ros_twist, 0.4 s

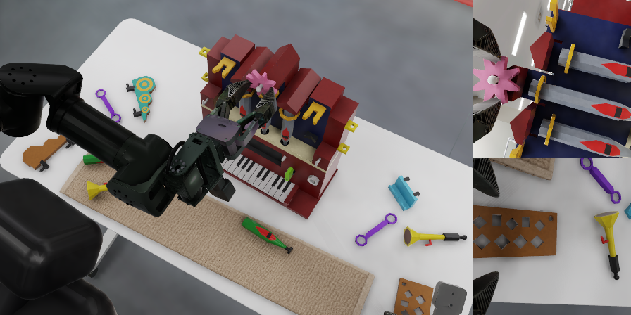R 416 -532 38, 49 10 -87, 22 -98 1, 93. L 569 -48 374, 100 -3 -1, 3 96 -26, 49. Camera 5 -327 1204, 42 25 -87, 51 -86 0

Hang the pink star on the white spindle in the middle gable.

right_twist: {linear: {x: 0.000, y: 0.000, z: 0.000}, angular: {x: 0.00, y: 0.00, z: 0.00}}
right_gripper: {position: 0.094}
left_twist: {linear: {x: -0.001, y: 0.000, z: 0.001}, angular: {x: 0.00, y: -0.01, z: 0.00}}
left_gripper: {position: 0.059}
